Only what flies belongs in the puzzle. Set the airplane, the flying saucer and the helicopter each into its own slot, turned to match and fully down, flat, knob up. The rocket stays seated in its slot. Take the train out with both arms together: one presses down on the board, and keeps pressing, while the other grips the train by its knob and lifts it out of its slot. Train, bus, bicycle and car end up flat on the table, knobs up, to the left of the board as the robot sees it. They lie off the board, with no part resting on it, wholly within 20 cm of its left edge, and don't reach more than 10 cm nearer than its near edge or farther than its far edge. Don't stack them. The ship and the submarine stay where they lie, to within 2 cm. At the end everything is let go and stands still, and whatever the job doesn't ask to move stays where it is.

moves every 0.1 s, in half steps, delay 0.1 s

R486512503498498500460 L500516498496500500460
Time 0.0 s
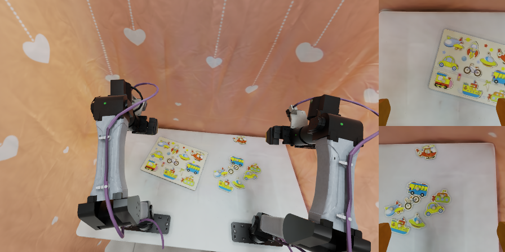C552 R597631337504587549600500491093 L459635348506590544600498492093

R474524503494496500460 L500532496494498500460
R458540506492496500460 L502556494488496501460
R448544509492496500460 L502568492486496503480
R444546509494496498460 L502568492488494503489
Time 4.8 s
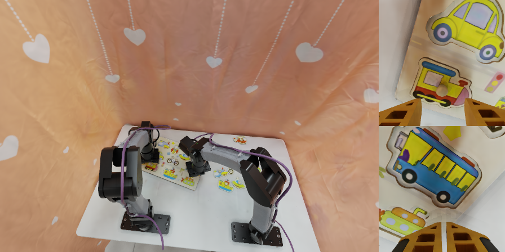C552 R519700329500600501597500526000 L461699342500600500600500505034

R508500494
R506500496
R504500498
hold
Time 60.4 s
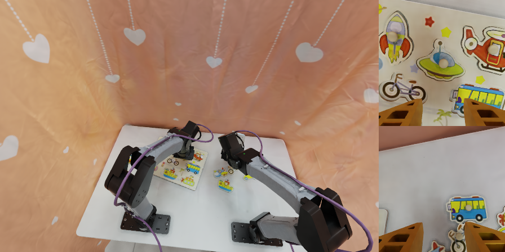C552 R562677348521576562595499468033 L504691349505596527598500482033

R572478430482512505500 L586492501524506495500
R570482426482510505500 L588494501522506495500
R568482422480508505500 L590496499522508495500
R566482420480508507500 L592492499522508493500
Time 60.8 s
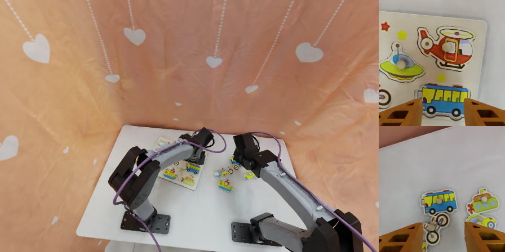C552 R574672341525579556591500459033 L517692345508594532596500474033

R561480418480508507500 L596486503524508491500
R557478417480508507500 L598484502525508489500
R554474419482508509500 L602488502525508487500
R550468419485508511500 L598500498525508487500
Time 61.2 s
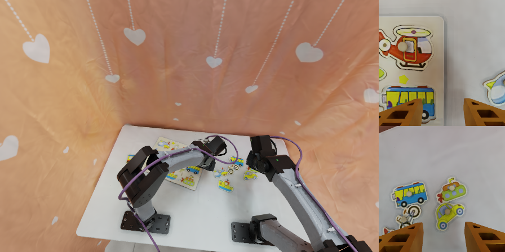C552 R588671330530584546586498449033 L531693340512592536593501464033

R546462421487506511500 L598508498523508487500
R540456422489506511500 L592520499523506485500
R538456420491506513500 L590528497523506485500
R533458418491506513500 L568514506521502485500
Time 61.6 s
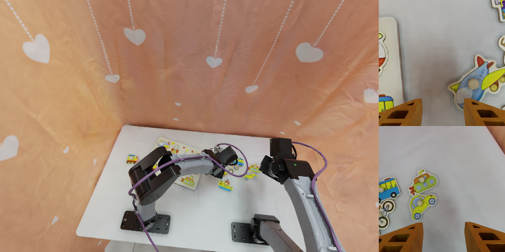C552 R597667321531587538580497440033 L541698336516591539591502458033

R529458416491504513500 L545502513517498487500
R520458423491502513500 L525492519513494489500
R510460431493500512500 L517492517512494491500
R501464442495496512500 L513494515510494493500
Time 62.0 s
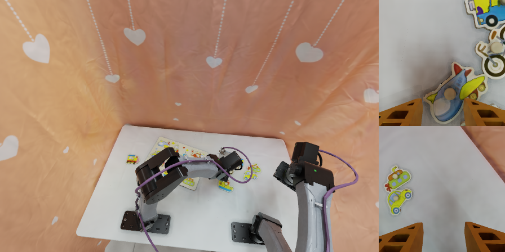C552 R608663309532590529572497431033 L546700335520588543590501456033

R490472459497492510500 L513496513508496494500
R486474467499492510500 L511498511506496496500
R484474471501494510500 L506500506
R488472471502496508500 L504500502
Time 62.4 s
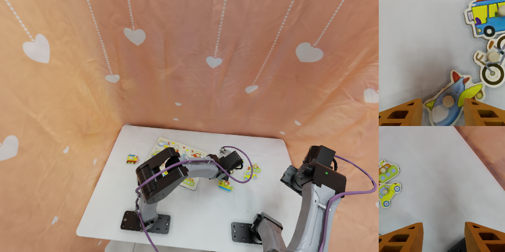C552 R610661304529592526572497430033 L547699337521586546591500458033

R489474475502496508500
R485476479502496508500
R485476481502496508500
R485474481502496506500
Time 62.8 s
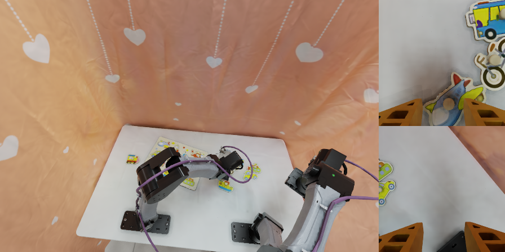C552 R611659301529593524570496428033 L548699337521586546591500459033

R487474481504496506500
R483476487504496506500
R479480491504494506500
R478482497506494506500
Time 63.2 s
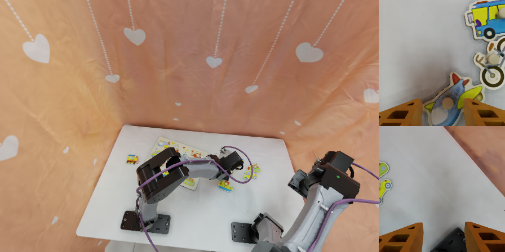C552 R612658298529593522569496427033 L548699337521586546591500459033

R478482497506494504500
R480482497506494504500
R480482497506494504500
R484486499506496504500
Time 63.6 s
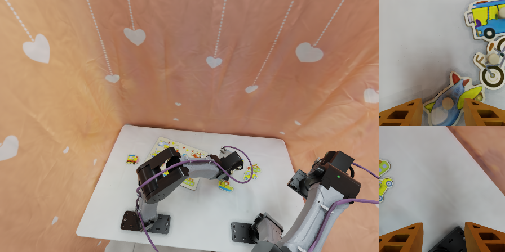C552 R612658298528593523570497428033 L548699337521586546591500459033

R488492499
R492496496
R496496498
R500496498
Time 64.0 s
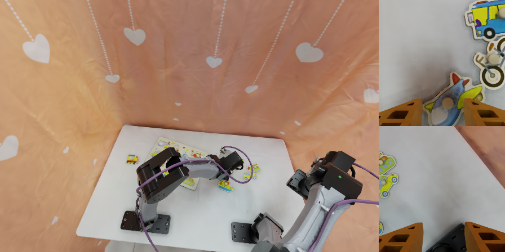C552 R610657298525594524571500429033 L548699337521586546591500459033

hold
hold
hold
hold
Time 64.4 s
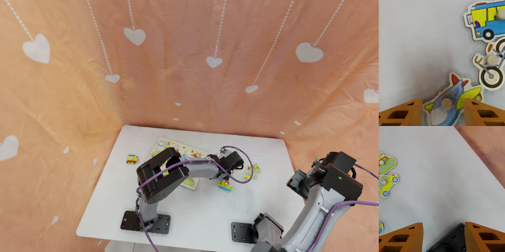C552 R610656298525594525571500429033 L548699337521586546591500458033

hold
L502514496
L506526492
L506532492
L506532498
L502522502504498494500
L498518504504498494500
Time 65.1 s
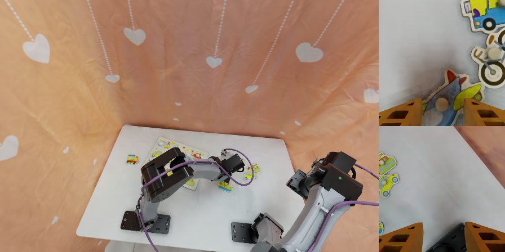C552 R610656298525593525571500429033 L549703336520587545590501457033

L496514500502498496494
L494512500502498498494
L494512500
L492512500
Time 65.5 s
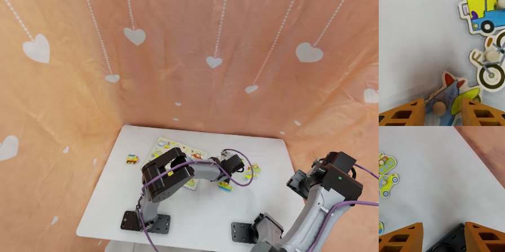C552 R610656298525593525571500429033 L550703336522586546590500457028

L492512498
L492510498
L494506500500498500495
L498502502502498500495
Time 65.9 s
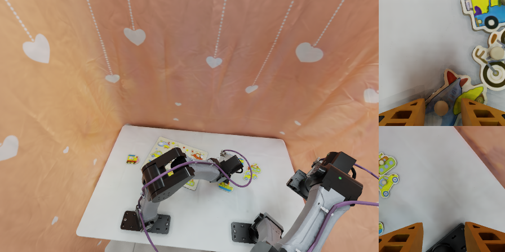C552 R610656298525593525571500429033 L549705336522586546591500458027

hold
hold
hold
hold
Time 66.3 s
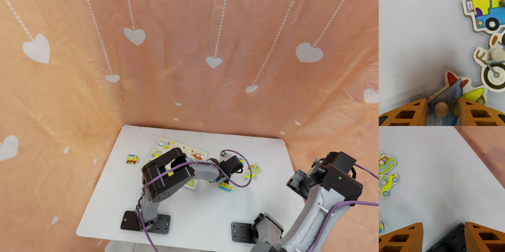C552 R610656298525593525571500429033 L549705336522586547591500458024

hold
hold
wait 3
L498500498498502500476
L500500498498502500476
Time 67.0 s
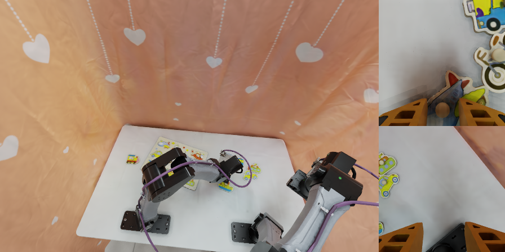C552 R610656298525593525571500429033 L549705336522586547591500458010

L500500498498502500490
L500500500498500500490
L500500500498502500490
L502490500500502498490
L504480502502502494490
L508462504503500490490
L510446505505500486490
L512430505507500482490
L514418507509500479490
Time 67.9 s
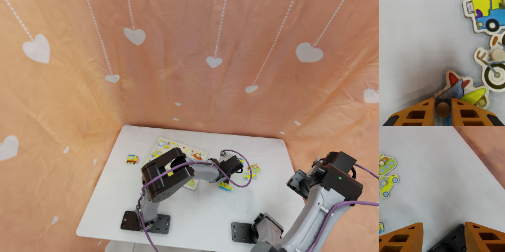C552 R610656298525593525571500429034 L549704337523585548591499458010

L512432505507502484490
L506454504505502488490
L504470502504500492490
L504472500502500494490
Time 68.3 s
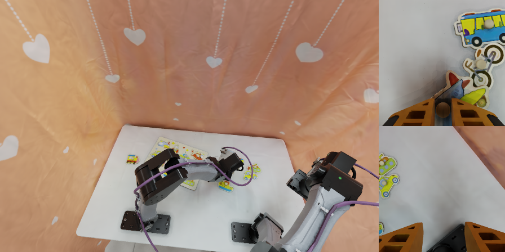C552 R610656298525593525571500429034 L550698337527582550591495458010

L506470502504500492490
L506470502504502492490
L506472502504502494490
L504480502
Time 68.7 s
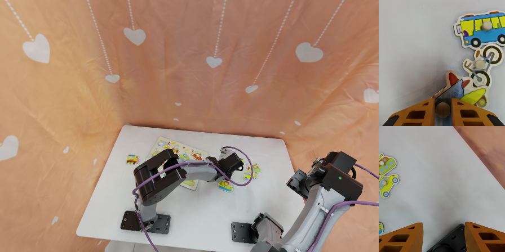C552 R610656298525593525571500429034 L551695337529581551591494458010

L502492500
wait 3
L498500502
L493502510498502504490
L483504523496506506490
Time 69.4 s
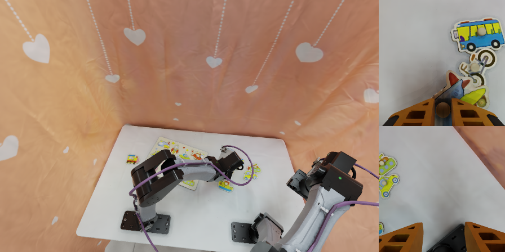C552 R610656298525593525571500429034 L551694337530581551590493458010

L472506536495510512490
L459506554495512514490
L449506563493516518490
L446504569491522519490
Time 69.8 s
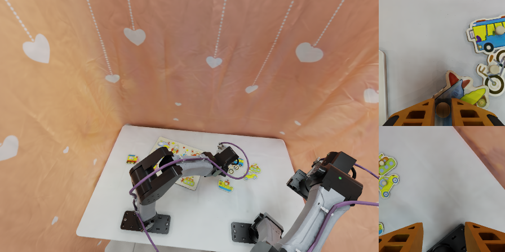C552 R610656298525593525571500429034 L545696342527584548589497455010

L440504572489528519490
L430508572487532519490
L420514569485536517490
L414516565483540515490
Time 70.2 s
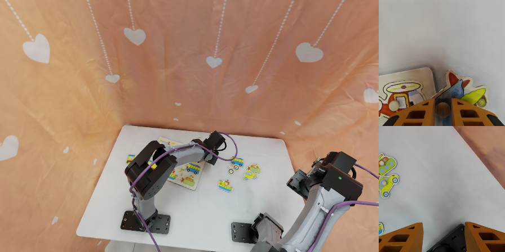C552 R610656298525593525571500429034 L533695355523587543586502448010

L407518559483542513490
L405520553482544509490
L402518546484546505490
L402516540486546499490
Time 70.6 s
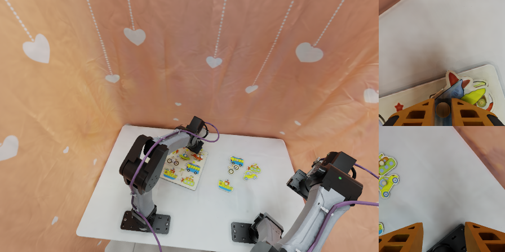C552 R610656298525593525571500429034 L513694368524591534577504436010

L404510533488544495490
L407508525492544492490
L413506519495542488490
L419504513497540486490
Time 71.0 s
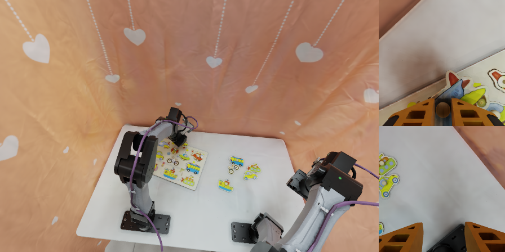C552 R610656298525593525571500429034 L494693375530591530566503425010

L426502508499536484490
L436500508501532484490
L448500503501530484490
L460502500501526486490
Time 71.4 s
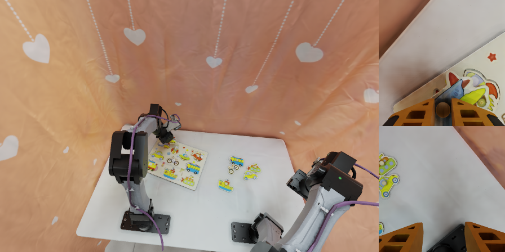C552 R610656298525593525571500429034 L481691377536589530558503419010

L472506498499520486490
L486510495497516488490
L500512496495512488490
L506512498493508490490
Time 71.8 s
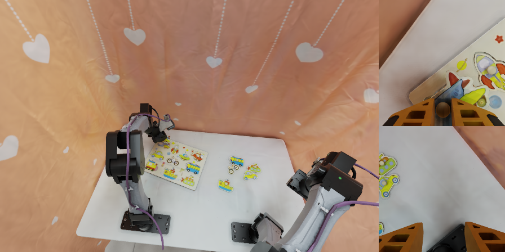C552 R610656298525593525571500429034 L475690377540587530551505414010

L508514500491504490490
L506514500491502490490
L506514500491502490490
L504512498492502492490
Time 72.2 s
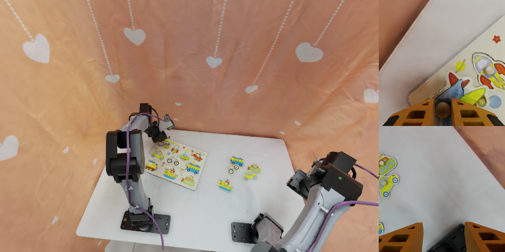C552 R610656298525593525571500429034 L476690378542586528550504413010

L502506498496500494490
hold
hold
hold
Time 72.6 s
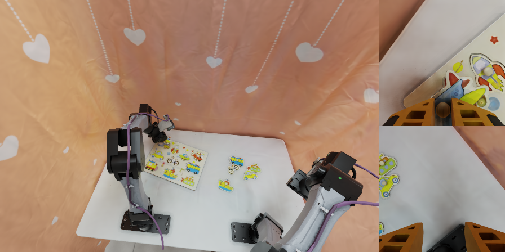C552 R610656298525593525571500429034 L476691377545585526549500413010

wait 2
L496508500
L496514500
L494520500
L496528498
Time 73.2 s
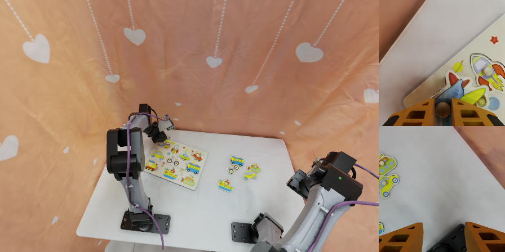C552 R610656298525593525571500429034 L476691377545585526550500413010

L496532496
L496536496
L496536496
L496538498
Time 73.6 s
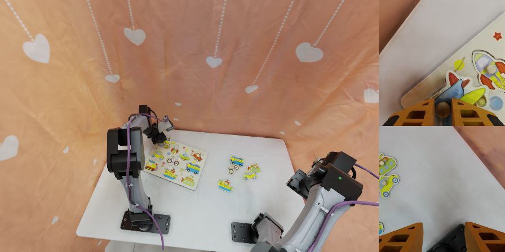C552 R610656298525593525571500429034 L475694377545586525550499414010

L496536498502502502490
L496534498
L498530498
L498530498
